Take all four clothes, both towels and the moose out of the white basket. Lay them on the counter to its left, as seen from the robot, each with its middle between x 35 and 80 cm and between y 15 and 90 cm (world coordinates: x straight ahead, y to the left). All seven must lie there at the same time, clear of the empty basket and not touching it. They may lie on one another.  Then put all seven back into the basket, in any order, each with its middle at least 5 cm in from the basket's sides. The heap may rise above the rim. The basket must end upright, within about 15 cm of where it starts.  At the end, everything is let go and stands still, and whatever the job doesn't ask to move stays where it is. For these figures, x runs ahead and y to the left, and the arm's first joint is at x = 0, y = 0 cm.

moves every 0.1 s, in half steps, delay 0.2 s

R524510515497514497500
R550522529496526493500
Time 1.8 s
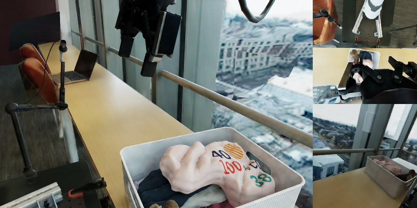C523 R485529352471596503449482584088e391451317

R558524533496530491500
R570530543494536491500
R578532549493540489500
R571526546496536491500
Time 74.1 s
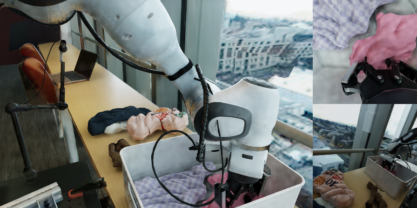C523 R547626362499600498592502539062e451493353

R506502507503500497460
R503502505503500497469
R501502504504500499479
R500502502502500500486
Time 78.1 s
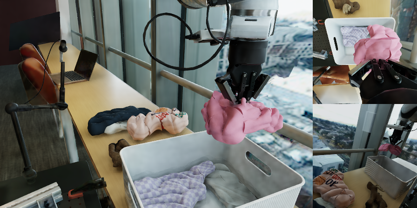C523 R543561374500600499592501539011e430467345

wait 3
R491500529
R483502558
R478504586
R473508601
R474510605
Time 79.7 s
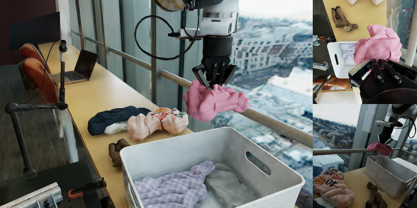C523 R535563406501600499592500539011e429471354

R481532597500504502490
R482538595
R483552591
R484562586
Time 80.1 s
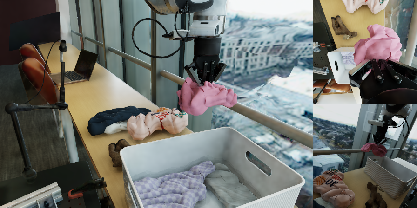C523 R531565420501600498592500539011e429475360

R485568584505504503490
R489578573504504501490
R493586565506504501490
R498592558506504499490
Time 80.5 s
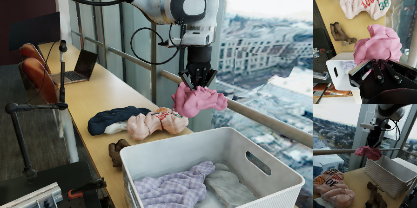C523 R528574430500600497592501539011e431481366

R500598549506504499490
R502600541508504498490
R502600534508504500490
R504602526508502500490
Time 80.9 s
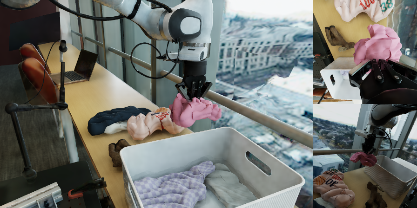C523 R526587436500600496592502538011e433488370

R503602522508502500490
R505602519508502500490
R504600517508502500490
R506594515508502500490
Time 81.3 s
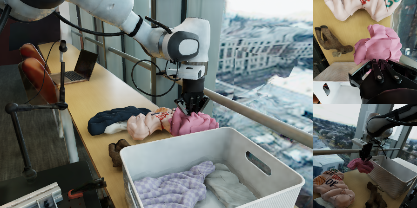C523 R526601438500600496592502538011e435494374

R508572515508502500490
R508560517508502500490
R506550517510502500490
R506546517510502500490
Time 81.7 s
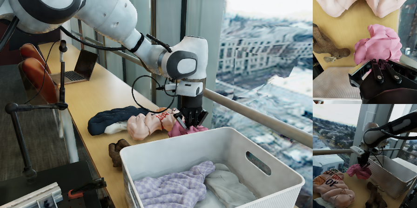C523 R526615438500600495593502538011e437501376

R504536516511502502490
R504532516509502502490
R506528515509502502490
R506528515508500500490
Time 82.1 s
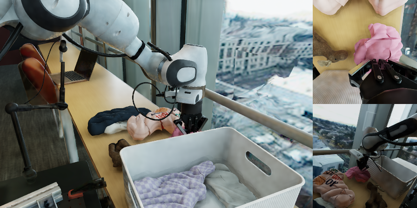C523 R526620438500600495593501538011e438504377

R504528516508502500490
R503530514508502500490
R501534512509502502490
R498534511509502502490
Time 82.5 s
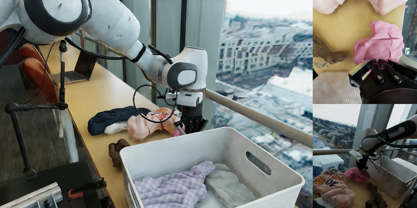C523 R527622439501600496593501538011e438506377

R498532509509502502528
R496530507509502502528
R496524507509502502528
R498516509509502502518
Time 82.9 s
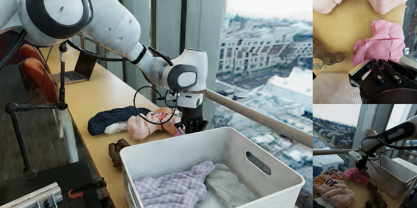C523 R527624439501600496593501538016e439507377

R498510511509502502509
R498506507507500502500
R499504504
hold
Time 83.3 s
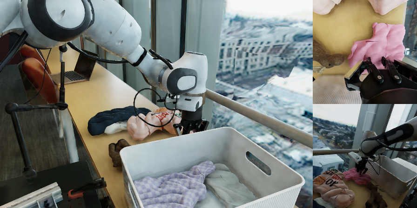C523 R527626440500600498593500537039e439508377

hold
hold
hold
hold
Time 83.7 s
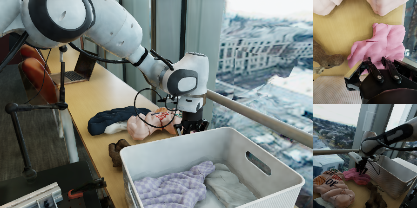C523 R527626440500600500593500537039e440508377

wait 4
R498452490500486500540
R495404481500472498540
R490358469500460500540
R484326452498452500534
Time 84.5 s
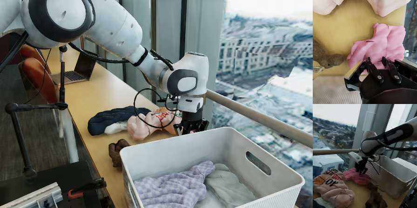C523 R527625441500600500591500540047e440507376

R477360450494464501525
R467370434493462504516
R462380421491456504506
R461396409490448502500
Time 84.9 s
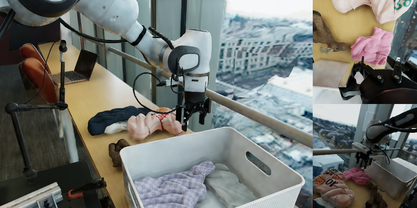C523 R528605439502600503581497558083e437495372

R460404405492446502500
R463426414493444504500
R464444428495442503500
R467460440495442503500
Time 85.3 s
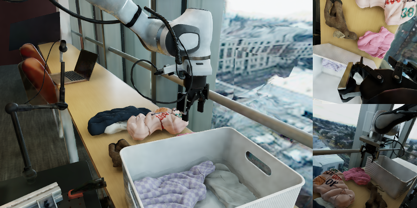C523 R526592431502600502565497576087e433483366

R470470446494442501500
R475472448494442501500
R479472449494442499500
R483472448496442499500
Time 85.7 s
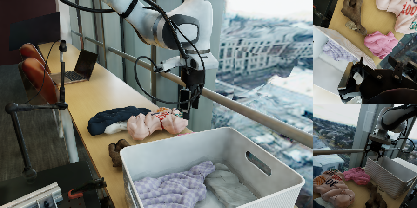C523 R523587424500600502540498592087e431477360

R483472448496442499500
R485472446496442499500
R485474446497444497500
R485474446497444497500
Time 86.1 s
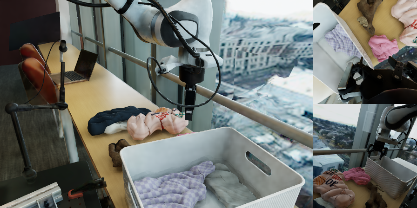C523 R521585420499600501512499599087e430473357

R487476446497442497500
R487478446497442497500
R487480446497442497500
R486480444497442495500
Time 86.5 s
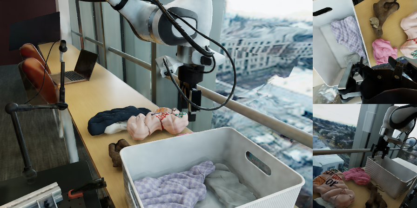C523 R519583414498600501483498599087e428470353

R486482444497442495500
R486482442497442495500
R487484439497444497500
R487484439497444497500
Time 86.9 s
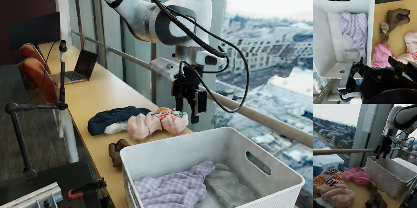C523 R517582409498600501455498589087e427467349

R489486439499442496500
R489486439499442494500
R487488439499442494500
R488488441497446495500
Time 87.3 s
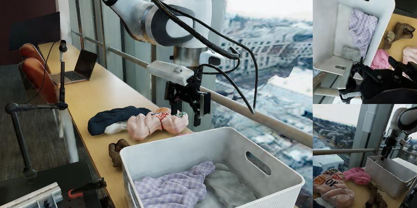C523 R516582402498600502431497573087e425465345

R487486446497452495500
R491486453497458495500
R494486458497464495500
R495486462497470495500
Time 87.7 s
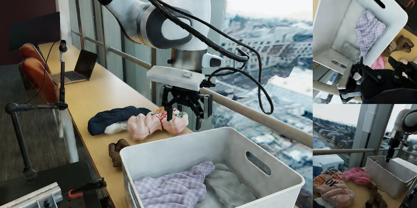C523 R514582396498600502415497552087e423463342

R497486464497472495500
R498488466497474495500
R500488465499476494500
R501486471499482494500
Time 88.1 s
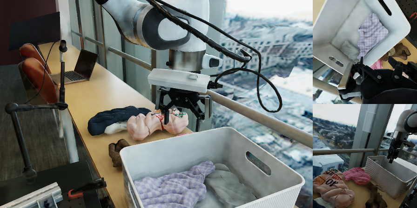C523 R512582393498600501408497538087e422461340

R503486477497490495500
R504484483497496495500
R504486485497498495500
R504486485497498495500
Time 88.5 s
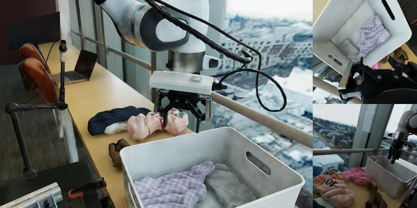C523 R512583391498600502405497530087e421461339

R506486484497498495500
R505488486
R502490491
R501496496
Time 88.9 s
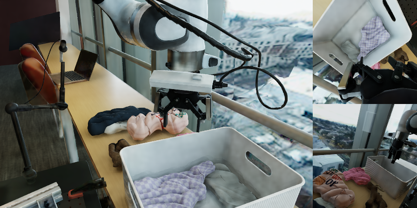C523 R512582390499600501404499529087e421460338

hold
hold
hold
hold
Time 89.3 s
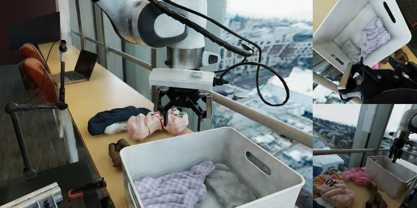C523 R512580389500600500404500528087e420459337

hold
R495528489
R490554476
R485578465
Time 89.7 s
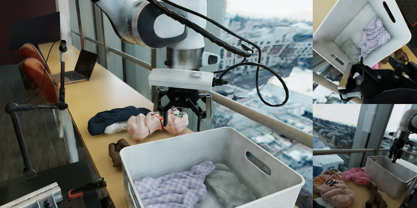C523 R512581389500600500404500529087e420460337

R482592459
R483596457500500502500
R483596457
R486594458
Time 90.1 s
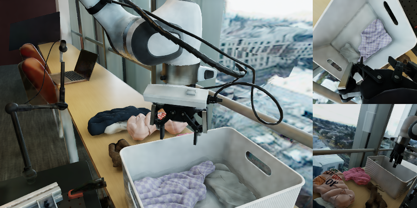C523 R509590384500600500405500531087e421460337

R489594462500498500500
R490594466
R493598473
R499602480
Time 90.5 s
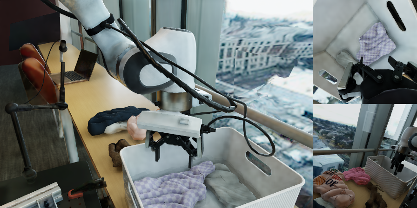C523 R506604378500600500405500531087e426463339

R502602483
R506588490
R509574494
R512556499
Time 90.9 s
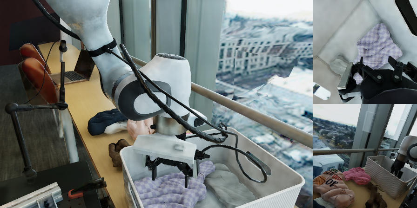C523 R504617375501600500405501531087e432467341

R515544501
R517534502
R517532502
R515524503502498501460
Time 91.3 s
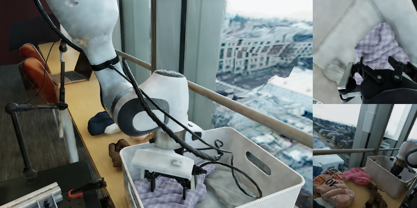C523 R504625374501600499405501531087e436471344

R515518503502498501460
R515514503500500502460
R513510503500500502460
R513510503500500502460
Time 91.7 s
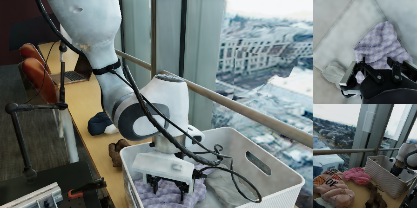C523 R504627374501600500405501531068e438473344

R509510502501498504460
R504510501501498504460
R504510499499500502460
R504510499499500502460
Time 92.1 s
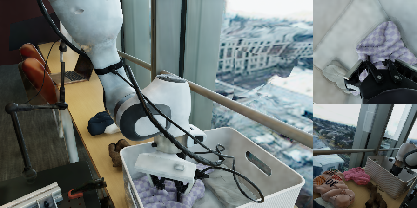C523 R505627374501600501405501531044e438473344

R502508500499500502460
R502508500
R502508500
R502508500
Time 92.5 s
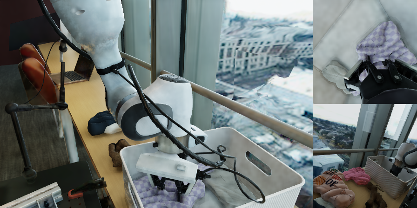C523 R505628374500600500405500531043e438474344

R502508500
R506458501
R511410503
R515362504
R513322503
